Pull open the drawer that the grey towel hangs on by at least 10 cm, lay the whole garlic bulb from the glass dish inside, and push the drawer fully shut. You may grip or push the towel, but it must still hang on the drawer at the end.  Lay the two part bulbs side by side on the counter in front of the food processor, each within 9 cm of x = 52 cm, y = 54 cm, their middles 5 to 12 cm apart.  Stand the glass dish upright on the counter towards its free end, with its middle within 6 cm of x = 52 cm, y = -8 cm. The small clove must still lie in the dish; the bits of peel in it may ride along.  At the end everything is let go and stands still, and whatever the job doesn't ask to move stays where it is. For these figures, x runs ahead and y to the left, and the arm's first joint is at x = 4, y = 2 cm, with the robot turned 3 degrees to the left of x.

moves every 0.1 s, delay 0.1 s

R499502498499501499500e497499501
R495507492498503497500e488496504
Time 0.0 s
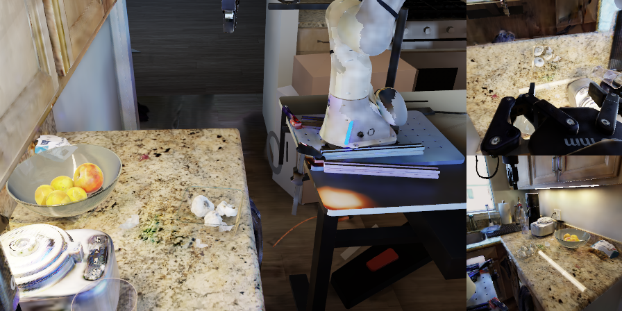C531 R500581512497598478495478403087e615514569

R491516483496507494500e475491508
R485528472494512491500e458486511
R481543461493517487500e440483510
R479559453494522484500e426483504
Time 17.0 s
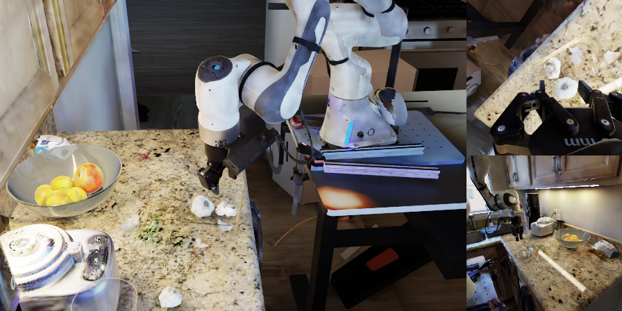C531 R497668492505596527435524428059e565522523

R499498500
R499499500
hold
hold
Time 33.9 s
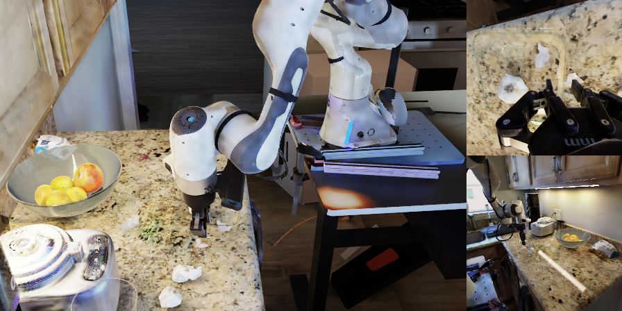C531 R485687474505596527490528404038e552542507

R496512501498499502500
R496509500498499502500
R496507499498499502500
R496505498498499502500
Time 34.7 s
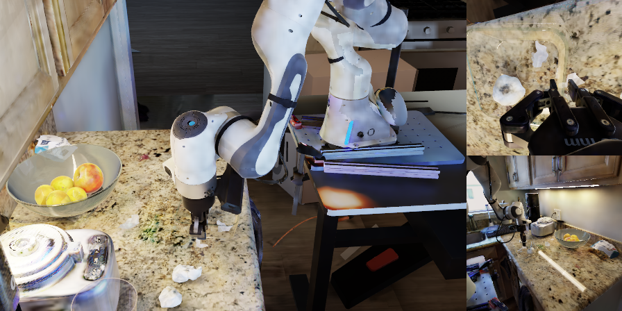C531 R484690474504597526490526404021e551544506

R501500502500500501484
R501499501500500501493
R501499501500500500493
R501499501500500500493
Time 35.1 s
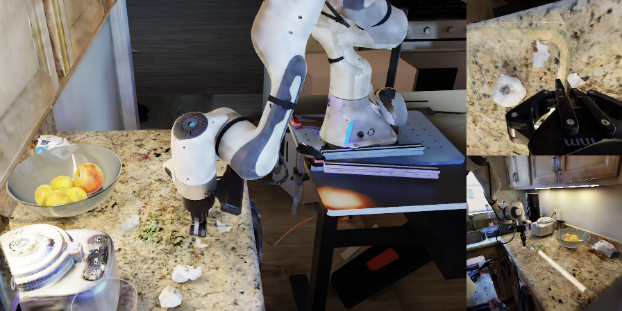C531 R484691474503597526490526404006e551544506

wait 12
R501485500
R500472500
R500459500
R499448500
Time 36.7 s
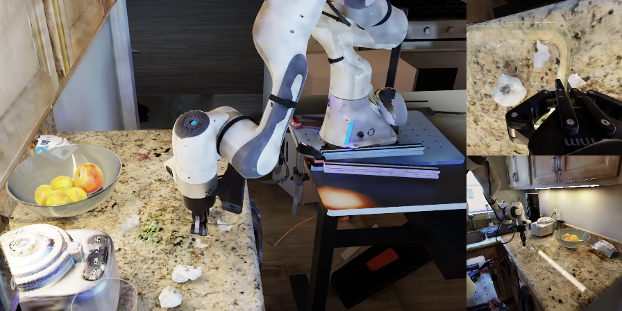C531 R484690474503597525490526404006e552543507

R495451514500502499493
R491458530501504499493
R491470531502504499493
R489479538503504499493
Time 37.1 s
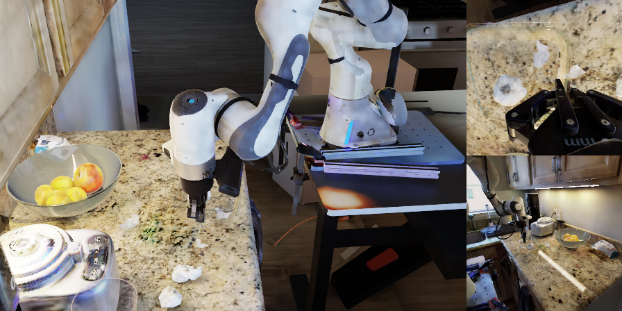C531 R482681477503597523486524404006e554537510

R487484539502505499493
R485486540502505499493
R481486542501505499493
R478486542500505500493
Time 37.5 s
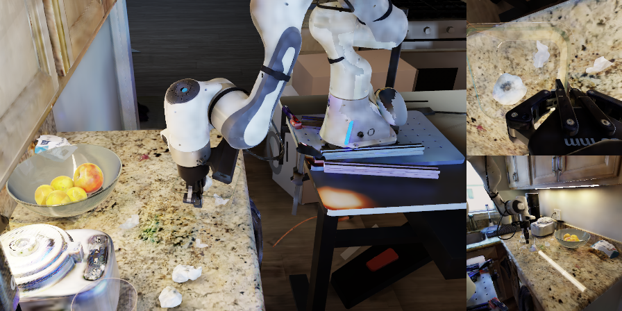C531 R480680490506597526481526405006e553534514

R478486540499505500493
R478486540499506501493
R478487540499506501493
R479487537498506501493
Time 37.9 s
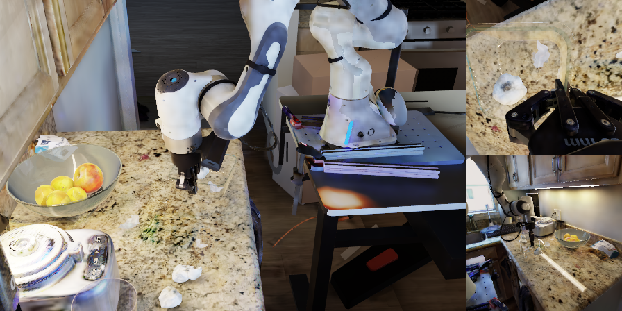C531 R476679504508596526475527407006e550533517

R479487537498506501493
R478487538498506501493
R478487536498506500493
R477488537498507500493
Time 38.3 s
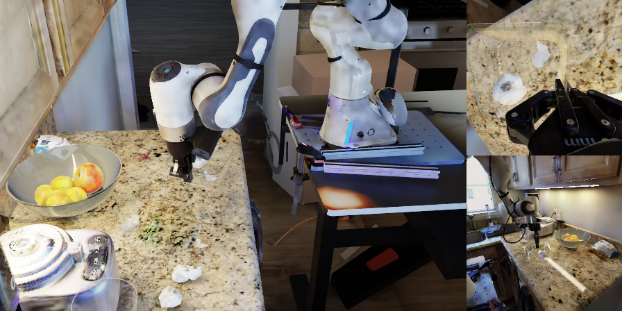C531 R472679517509596526468528409006e547532521

R476488538498507501493
R476489536498506501493
R476489538498506501493
R475490538498506501493
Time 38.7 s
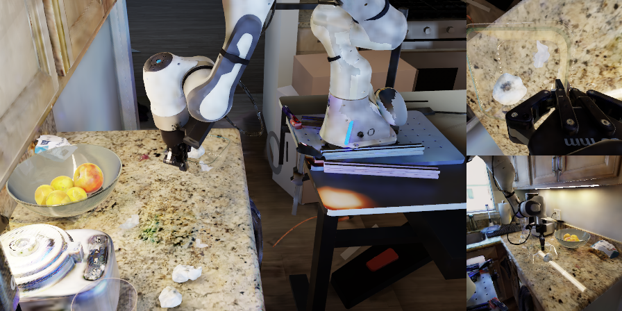C531 R467679532512596525461528412006e543532525

R475490537498506501493
R474491539498506501493
R473491540499507501493
R472492539499506501493
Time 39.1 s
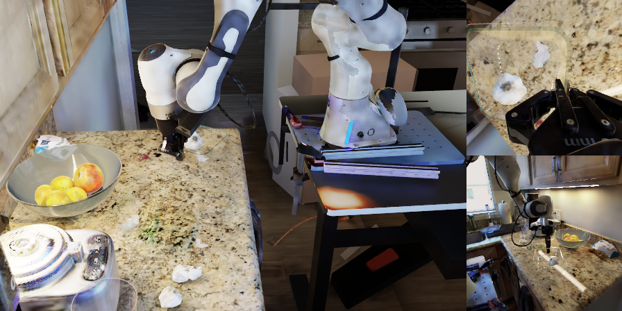C531 R464678545514596523455527415006e539532529

R471493540499506501493
R469494541500506501493
R468495540500506501493
R466497542501506501493
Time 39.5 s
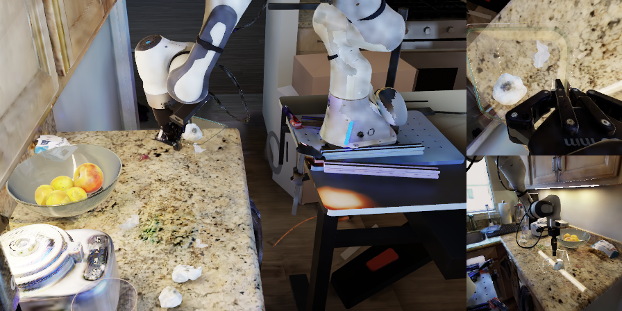C531 R461678556515597521449526418006e536532533

R466499542501506501493
R469499536501505500493
R472508527501504500493
R476514519
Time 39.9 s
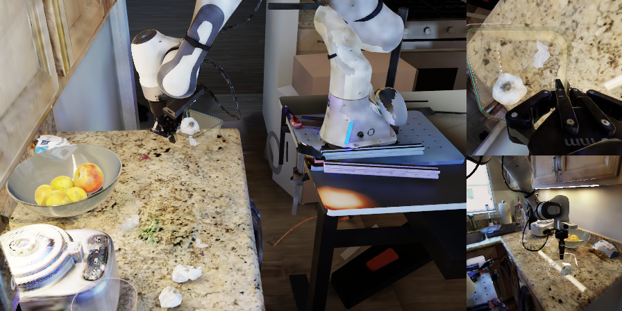C531 R457679568515597520444525421006e531534536

R479514510
R481517504
R481516500
R481515499
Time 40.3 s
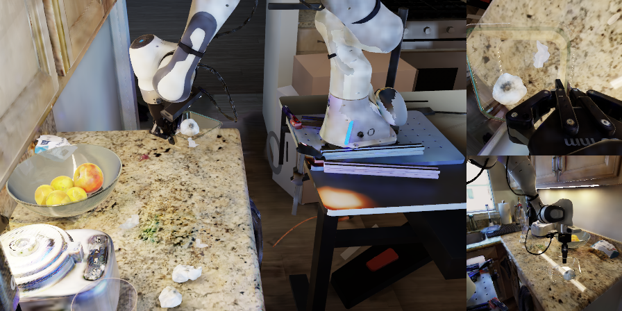C531 R456684572517596521442527423006e527539535

R481513499
R481508500
R481507500
R481506500
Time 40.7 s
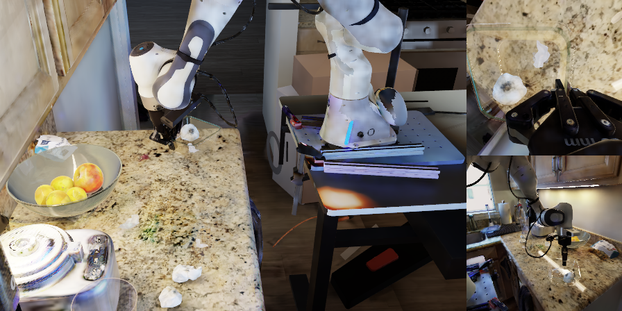C531 R456688572517596521442527423006e525541535

R482507500
R482508500
R482506500
R483504500
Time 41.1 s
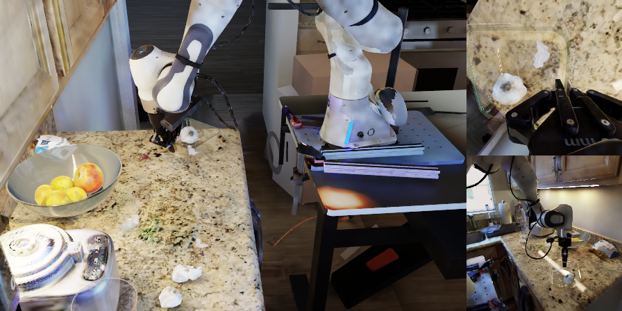C531 R455690572517596521442527423006e524543534

R483501499
R483500499
R483499499
R483499499498500501532
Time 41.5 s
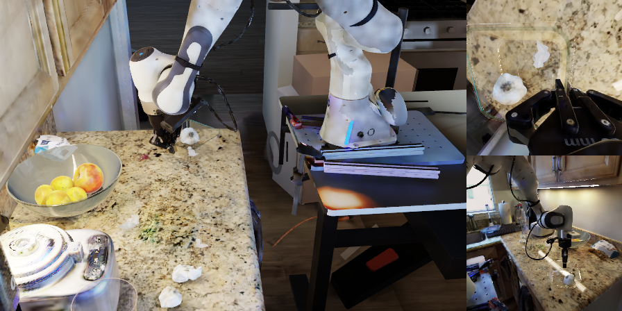C531 R455691572517596521442527423006e523544534

R485499500499500501532
R491500501499500500529
R499503500500500499520
R505505498500499498512
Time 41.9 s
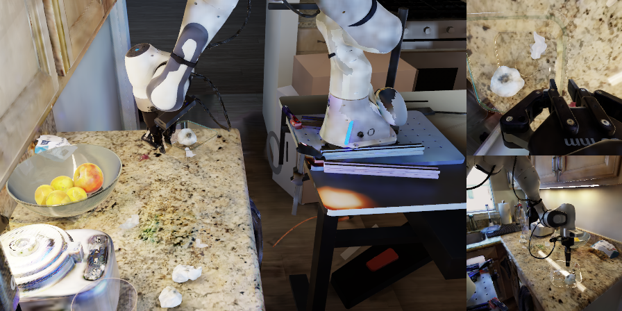C531 R449689572514597520442524423034e522544536

R506505498
R505503499
R503501501
R501499502
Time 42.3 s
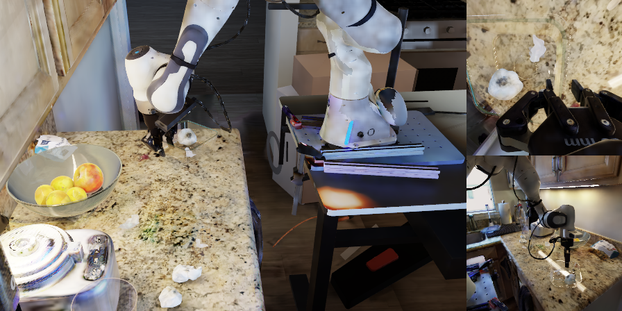C531 R451691571515597520443525422038e522545536

R500498501
R500498501
R500498501
R500498501
R500498501
R500498501
R500498501
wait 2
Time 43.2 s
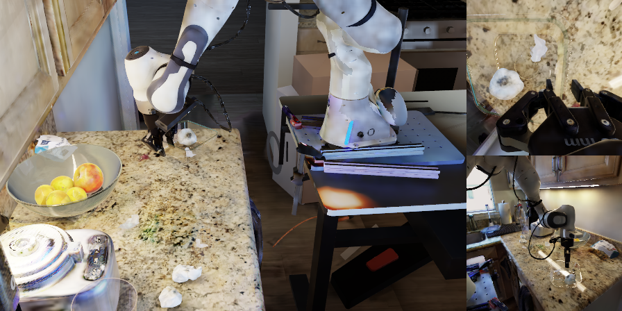C531 R451691572515597520443525422038e522545536

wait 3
R498481495
R495462491
R495447487
R496439482
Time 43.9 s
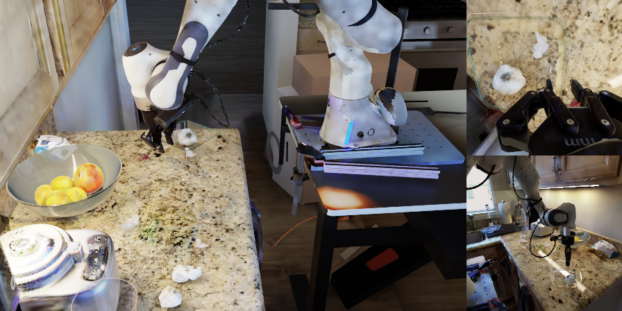C531 R449686572516596521444526422038e523542536

R508447481496497501540
R519459482494493502540
R536478484491487503540
R549490486488482503537
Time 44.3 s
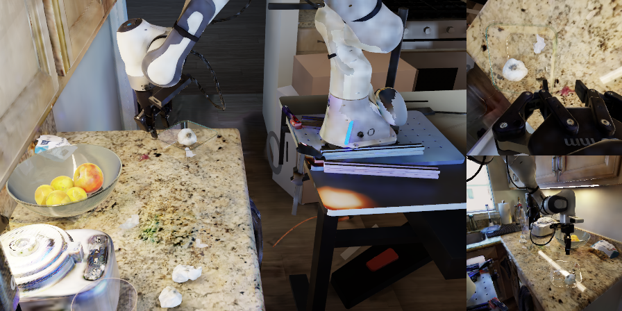C531 R449671567514597519446524419054e531533539

R554498486486479505529
R556500484484478506520
R542499484487484506512
R540497485486485506500
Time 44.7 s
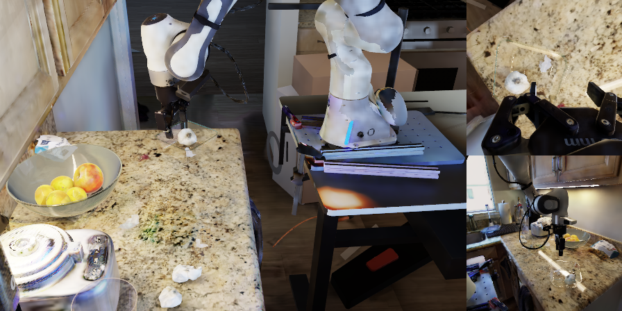C531 R462671565511599511462514408086e539524544

R540497485486483507500
R530497488488487507500
R534497490488486507500
R538497489487484507500
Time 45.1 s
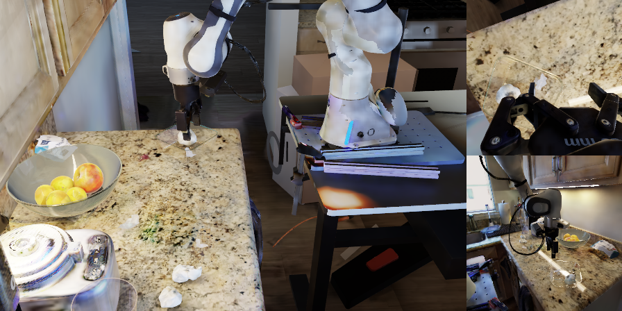C531 R473671561508600501477503403087e545519551

R530497492490487507500
R533498493491488507500
R536500493491487507500
R529500495493490507500
